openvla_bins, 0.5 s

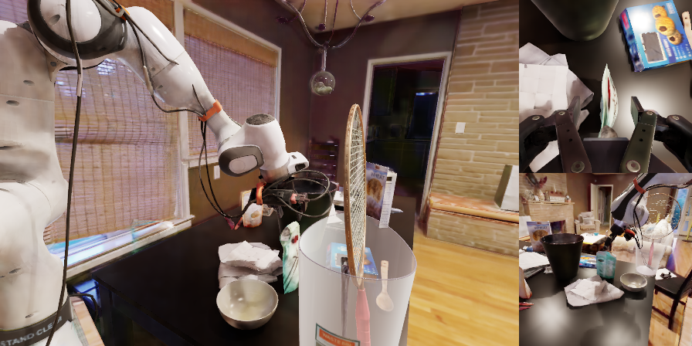R 97 136 808, 27 79 55, 87 5 -50, 60. Camera 531, 2 -98 -20

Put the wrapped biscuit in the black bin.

129 148 133 128 128 128 145
